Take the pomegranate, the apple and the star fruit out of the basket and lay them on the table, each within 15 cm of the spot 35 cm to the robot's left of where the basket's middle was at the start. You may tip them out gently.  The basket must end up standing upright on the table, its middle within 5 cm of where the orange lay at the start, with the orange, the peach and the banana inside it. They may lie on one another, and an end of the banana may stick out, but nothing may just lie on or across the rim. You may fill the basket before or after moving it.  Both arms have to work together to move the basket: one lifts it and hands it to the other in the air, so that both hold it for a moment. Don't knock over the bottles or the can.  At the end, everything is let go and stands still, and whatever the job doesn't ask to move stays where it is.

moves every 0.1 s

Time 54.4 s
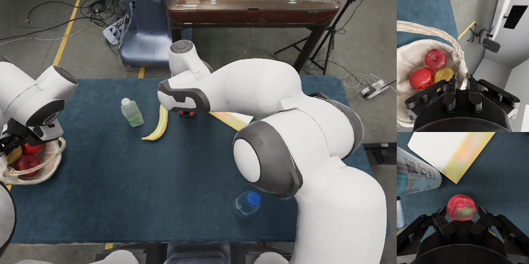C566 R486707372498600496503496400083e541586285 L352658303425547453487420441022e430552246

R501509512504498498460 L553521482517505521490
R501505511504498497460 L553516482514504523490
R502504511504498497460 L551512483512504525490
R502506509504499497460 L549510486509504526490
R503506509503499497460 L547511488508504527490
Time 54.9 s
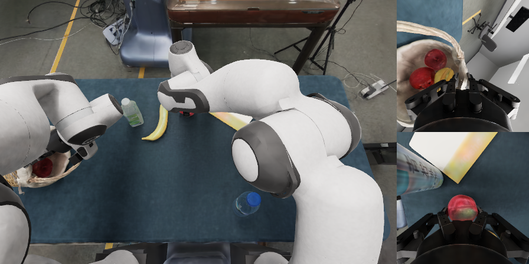C566 R486707373499600498504498400067e541586285 L370662298414530460507429430022e435553247

R503496504503499498460 L544515489507504528490
R504486499 L544520488506503529490
R506471496 L541523487506502528490
R509457494 L538522489505501527490
R510453492 L530518493505501523490
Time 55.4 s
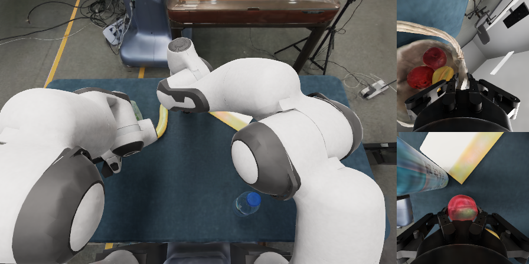C566 R486702375500600501506501400067e541584284 L385668295407504463526438426022e449561260

R519450485 L527517495505501522490
R527452479 L525516495506500521490
R531457474 L525516493506500520490
R537462469497501502490 L525512493506501521490
R540466465496501502490 L525509493506501521490
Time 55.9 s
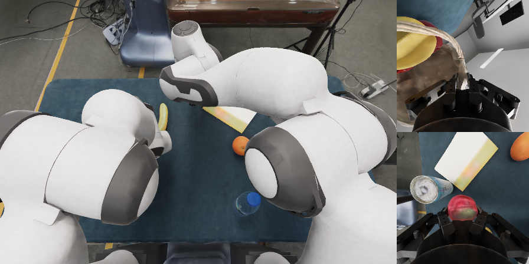C566 R494687375502600503505503400067e545575277 L394673294409485462540448424022e461573271

R541469463496501502490 L524506493506502521490
R542470462497500502490 L521501493506502519490
R541470462497500502490 L519498494505502518490
R538472463497500502490 L516495493505502516490
R527478468 L511495494505501512490
